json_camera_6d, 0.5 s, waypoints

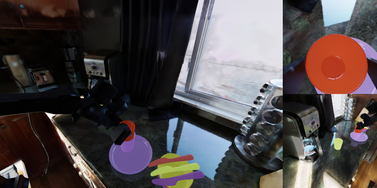R -69 137 474, 53 50 68, 55 41 -73, 74. Camera 478, 2 -88 -47
{"arm": {"position": [-0.069, 0.137, 0.474], "rotation": [0.647, -0.760, 0.059, 0.548, 0.409, -0.729], "gripper": 0.074}}

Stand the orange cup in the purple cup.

{"arm": {"position": [-0.065, 0.160, 0.479], "rotation": [0.645, -0.762, 0.057, 0.550, 0.411, -0.727], "gripper": 0.067}}
